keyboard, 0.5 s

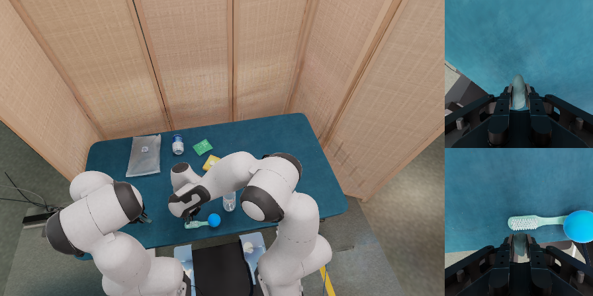R -191 1175 419, -1 96 -27, 100 1 1, 19. L -415 1188 420, 38 91 -16, 37 1 93, 18. Camera 1262, -2 82 57, 100 2 0

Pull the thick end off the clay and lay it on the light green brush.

R> f23 s1 q1 x19 L> a17 f21 s22 e4 x17
